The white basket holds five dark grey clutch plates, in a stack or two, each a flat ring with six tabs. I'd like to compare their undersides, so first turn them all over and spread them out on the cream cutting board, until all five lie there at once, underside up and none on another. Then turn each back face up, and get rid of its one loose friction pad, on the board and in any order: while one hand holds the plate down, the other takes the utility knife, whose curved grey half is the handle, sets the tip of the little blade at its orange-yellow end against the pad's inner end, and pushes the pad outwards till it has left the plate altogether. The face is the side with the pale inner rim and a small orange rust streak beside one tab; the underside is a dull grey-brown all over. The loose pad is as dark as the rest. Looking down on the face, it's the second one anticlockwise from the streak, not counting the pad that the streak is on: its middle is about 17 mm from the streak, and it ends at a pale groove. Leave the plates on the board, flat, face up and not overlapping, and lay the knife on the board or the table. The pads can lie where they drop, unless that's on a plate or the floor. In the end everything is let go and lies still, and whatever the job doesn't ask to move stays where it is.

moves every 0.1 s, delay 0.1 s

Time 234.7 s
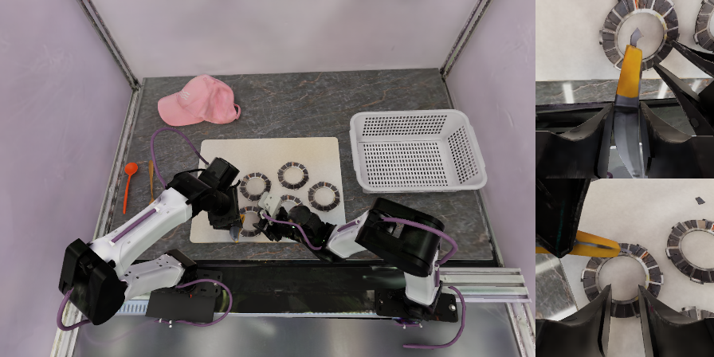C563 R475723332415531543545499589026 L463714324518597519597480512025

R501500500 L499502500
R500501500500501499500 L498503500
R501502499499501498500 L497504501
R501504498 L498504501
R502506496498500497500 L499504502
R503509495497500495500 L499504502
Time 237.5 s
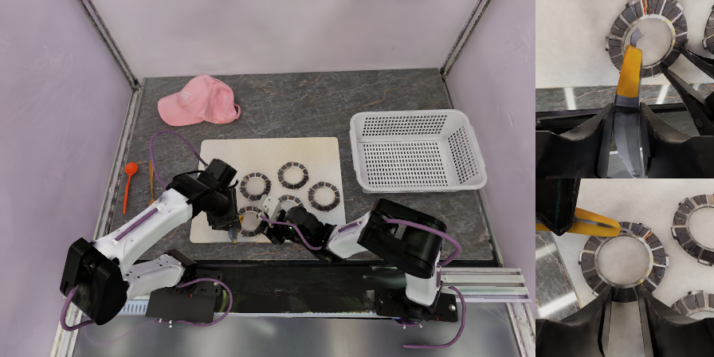C563 R478728330419540542546500589026 L462717325518597518597480512025

R504509497498500497500
R504509497498500497500
R503508497498500497500
R503508497498499497500
R503508497498499497500
R503508498
R504508498
R504508498
R504508498
R504508498
R504508498 L500501500
R504508498 L500501501
R504508498 L499503501
R504508498 L499504501
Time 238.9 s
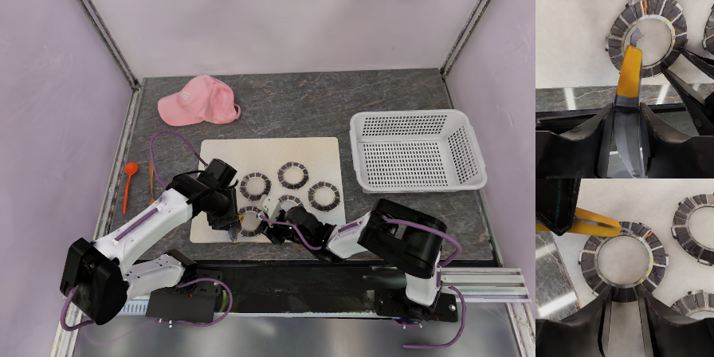C563 R478728330419541542546500589026 L462717325518597519597480512025

R504508498 L499506500
R504508498 L500507499
R504508498 L499508498
R504508498 L498509497
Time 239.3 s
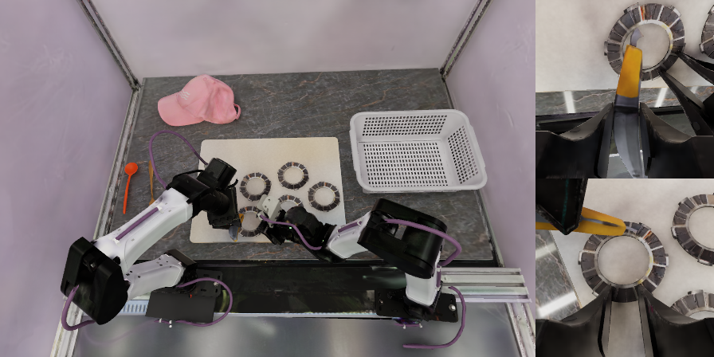C563 R478728330419541542546500589026 L462718326518596520597479512025

R504508498 L498507497
R504508498 L498506497
R504508498 L498505497
R504508498 L498505496
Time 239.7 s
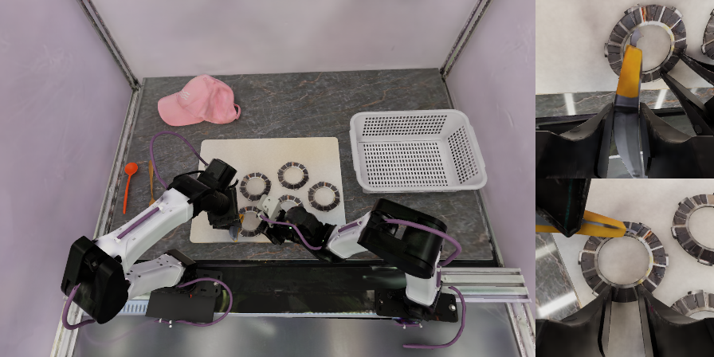C563 R478728330419541542546500589026 L462718326518596520597479512025

R504508498 L498505496
R504508498 L498504496
R504508498 L499502498
R504508498
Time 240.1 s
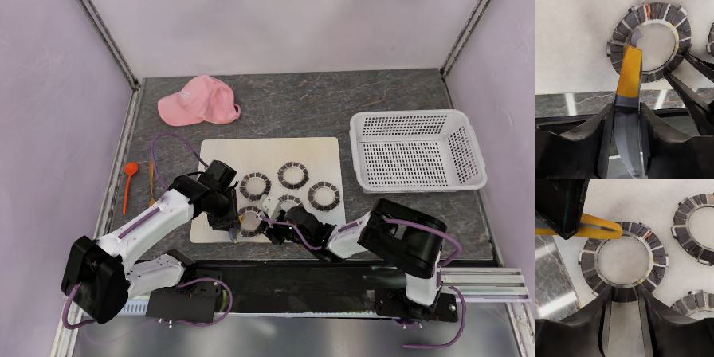C563 R478728330419541542546500589026 L462720326518597519597480512025

R504508498
R504508498
R504508498
R504508498
R504508498
R504508498 L499500501500499500490
R504509498499500497500 L498500503501498500490
R505509498498500497500 L497500505501496500490
R505510498498500497500 L495500507501495500490
R505510497498500497500 L493500509502494500490
R506511497498500496500 L492501511502493500490
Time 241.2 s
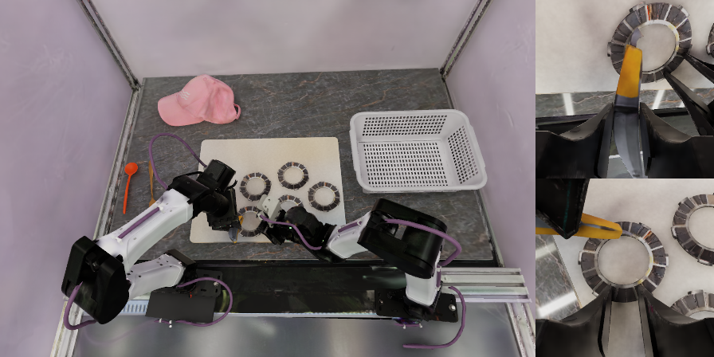C563 R478728330419541542546500589026 L462720326519597518597478514025

R506510497498500496500 L492501512503494501490
R506510497498500496500 L491501513504494502490
R506510497498500496500 L491501512505495504490
R506510497498500497500 L491501512505495504490
